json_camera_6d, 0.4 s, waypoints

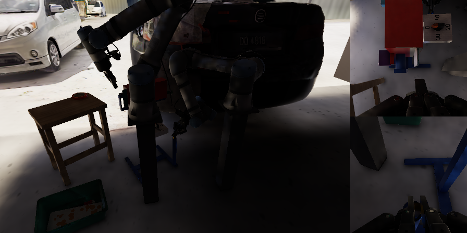R -7 134 1427, -58 81 1, -56 -41 72, 10. L -331 -169 1122, 27 72 65, 56 43 -71, 0. Camera 1096, 0 -87 -49
{"right": {"position": [-0.007, 0.134, 1.427], "rotation": [-0.584, -0.415, -0.698, -0.564, -0.411, 0.716], "gripper": 0.010}, "left": {"position": [-0.331, -0.169, 1.122], "rotation": [0.783, -0.551, 0.288, 0.562, 0.429, -0.707], "gripper": 0.000}}

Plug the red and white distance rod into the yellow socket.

{"right": {"position": [-0.005, -0.004, 1.346], "rotation": [-0.584, -0.415, -0.698, -0.564, -0.412, 0.716], "gripper": 0.000}, "left": {"position": [-0.331, -0.169, 1.122], "rotation": [0.783, -0.552, 0.288, 0.562, 0.428, -0.708], "gripper": 0.000}}
